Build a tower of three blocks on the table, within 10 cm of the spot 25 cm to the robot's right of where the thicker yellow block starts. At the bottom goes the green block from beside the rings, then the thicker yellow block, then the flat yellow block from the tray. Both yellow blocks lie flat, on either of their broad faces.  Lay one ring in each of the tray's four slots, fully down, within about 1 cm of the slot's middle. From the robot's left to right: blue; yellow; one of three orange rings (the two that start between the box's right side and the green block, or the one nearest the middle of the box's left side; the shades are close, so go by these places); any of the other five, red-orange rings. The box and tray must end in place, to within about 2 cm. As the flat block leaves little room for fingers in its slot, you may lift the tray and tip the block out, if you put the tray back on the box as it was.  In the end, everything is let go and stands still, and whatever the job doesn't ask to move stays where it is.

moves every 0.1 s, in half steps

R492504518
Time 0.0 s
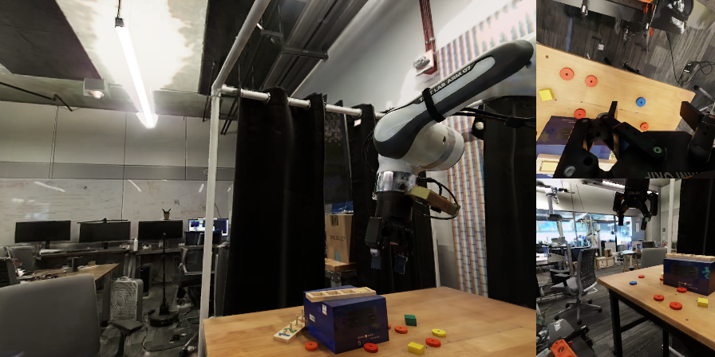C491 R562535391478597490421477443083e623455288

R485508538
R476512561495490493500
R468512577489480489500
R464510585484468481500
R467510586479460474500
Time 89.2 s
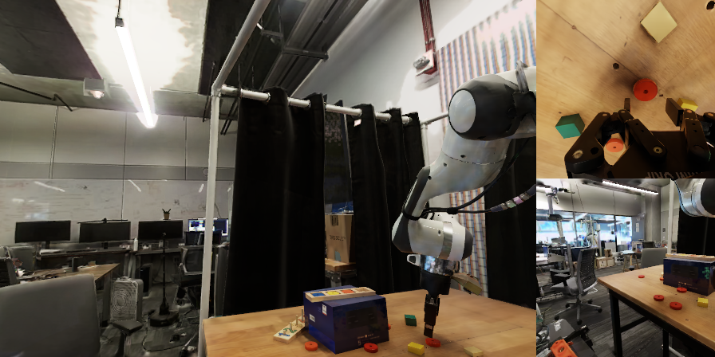C491 R612588447483598510444498417050e604459344

R512508493506498500500
R510508492506498498500
R508510493506498498500
R506508493506498498500
R504504494506496500500
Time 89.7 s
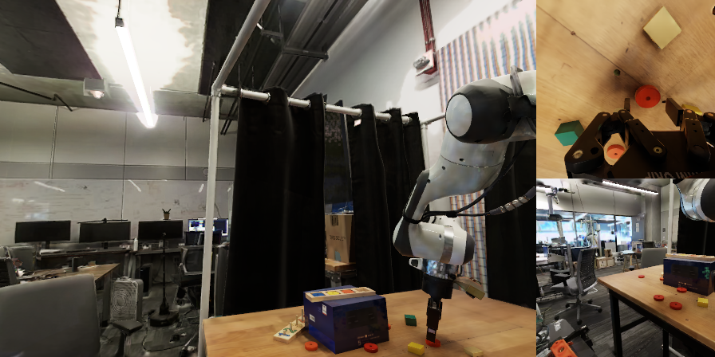C491 R613591447483598509443498418050e604459346

R504498494506496500500
R502496495506498500500
R502494495506498500500
R502494495506498500500
R502494493
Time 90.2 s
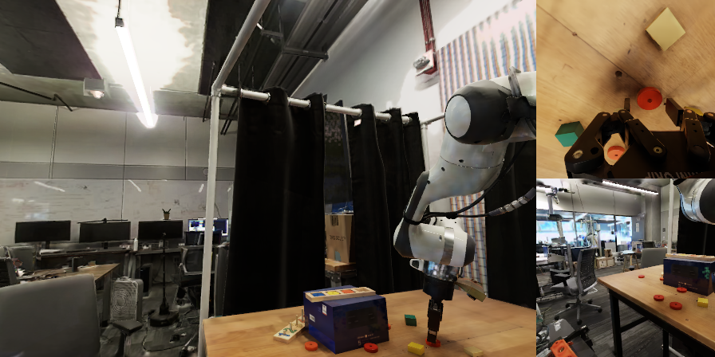C491 R614591447483598511444499417050e604459346

R499492492
R497490493
R495488493
R496490495
R497494497
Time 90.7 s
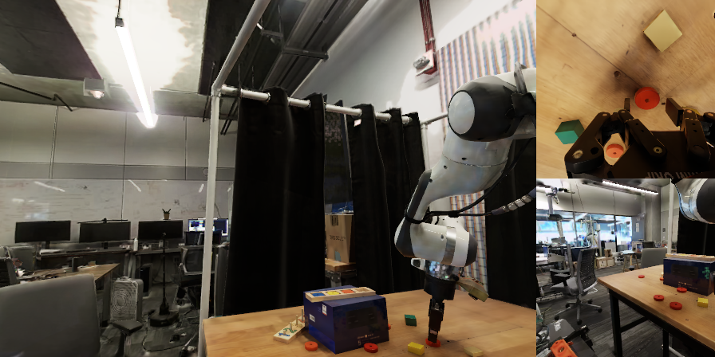C491 R613590446483598512444500417050e604459345

hold
hold
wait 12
R501510502
R501516502
R501518504
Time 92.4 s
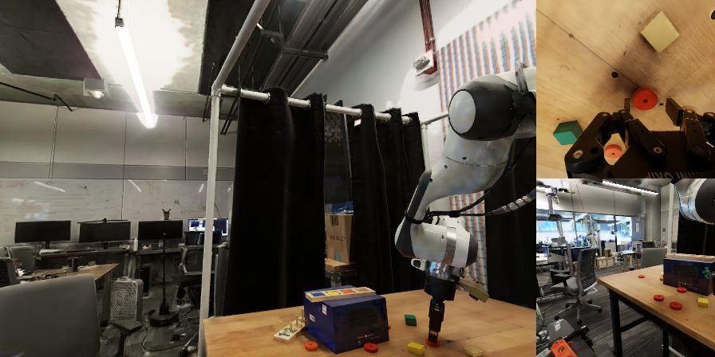C491 R613591445482598512444500417050e604459345

R501520504
R502514506
R502508506
R500502506
R500500506
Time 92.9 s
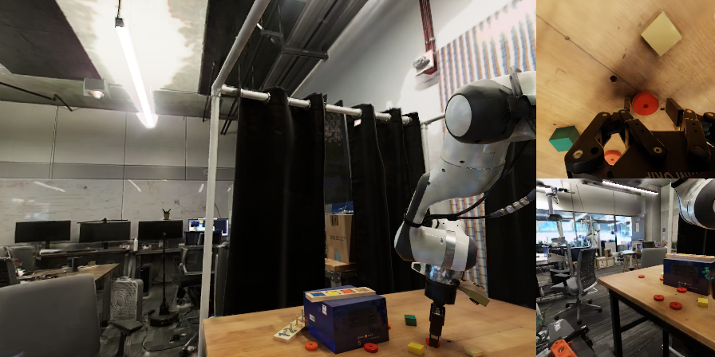C491 R613593445483598511444500417050e604459346

R500500506502500499495
R500500506502500499495
R501500504
hold
hold
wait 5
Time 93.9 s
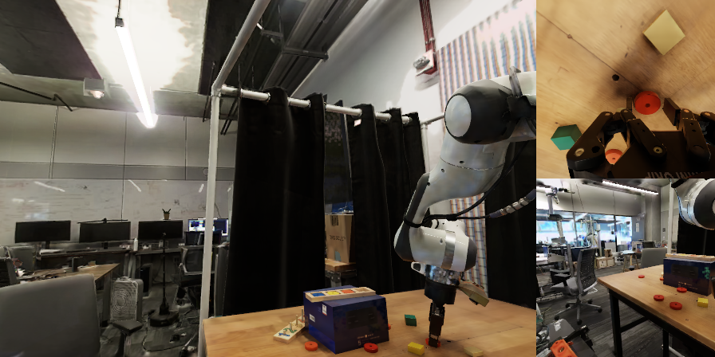C491 R613593446483598512444501417045e604460346

R500500500500500500460
R500500500498500501460
R500500500498498501460
R500500500498498501465
R499500498498500501465
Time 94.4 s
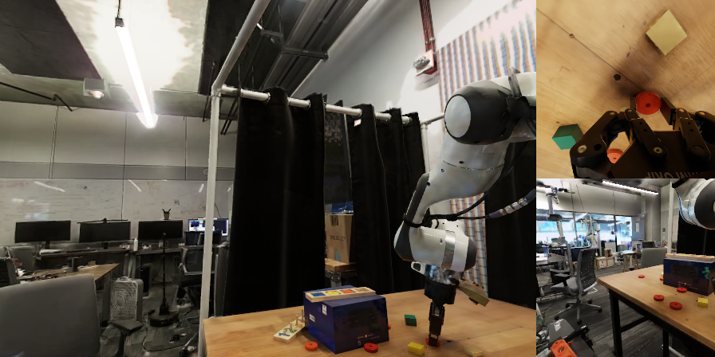C491 R614593446483598512445501417036e604460346

R499500496498500501465
hold
hold
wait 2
R494482500
R488462502
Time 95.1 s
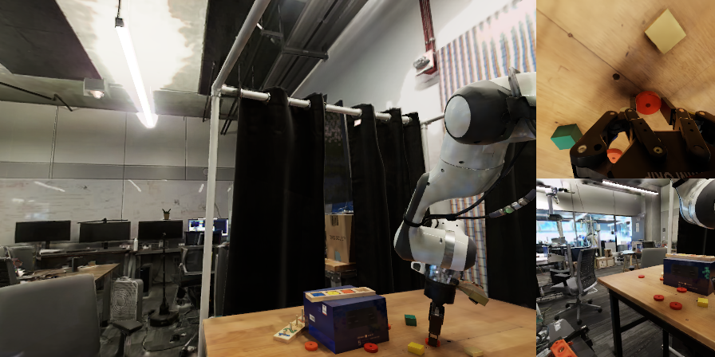C491 R613593446483598511445500417036e604459346

R474430510499500496490
R459400516498502494490
R444378517496502491490
R436368518496502489490
R438364518493504488490
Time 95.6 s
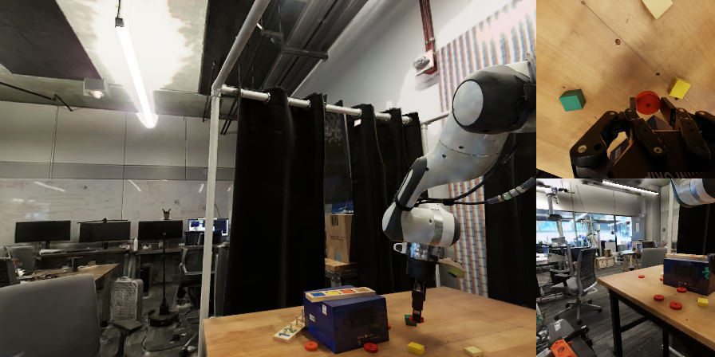C491 R605577451487599508447500415036e604457341

R441364519493504488490
R443376520492504486490
R444388522494504485490
R437418527495504487490
R432442529495504487490
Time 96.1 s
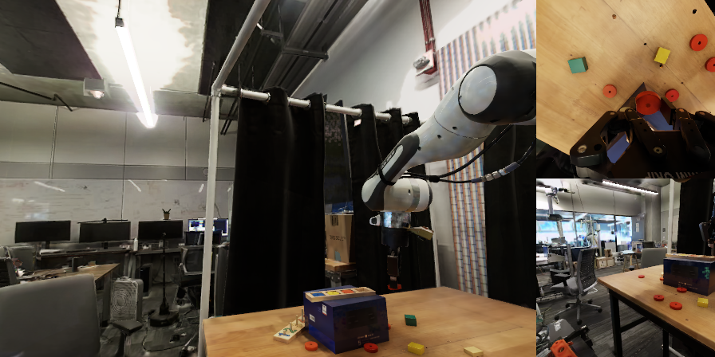C491 R592556454492600503448499415036e603456338

R429468534495504487490
R430486540494504485490
R451498534497506486490
R456506536498506488490
R461506532498506490490
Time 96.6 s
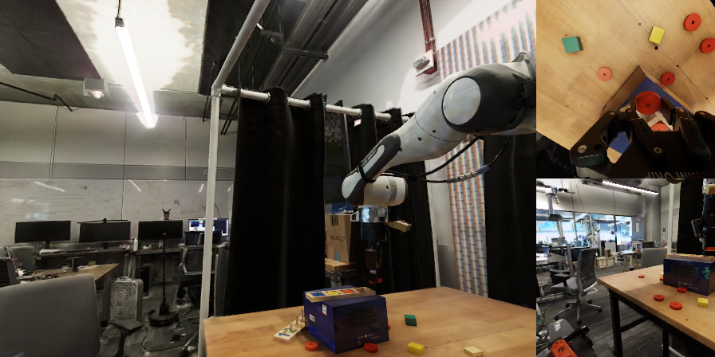C491 R581553459496600500448498414036e598458342

R470502527501504491490
R471504524501504491490
R474504521502504493490
R475506518502506493490
R479508517502506493490
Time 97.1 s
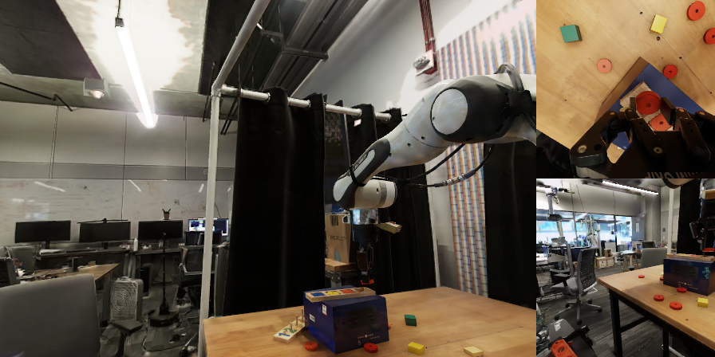C491 R576554462498600500448499414036e595460346

R482508514500506494490
R484510513500506496490
R487506511500504496490
R488508509502504495490
R490510508503506497490
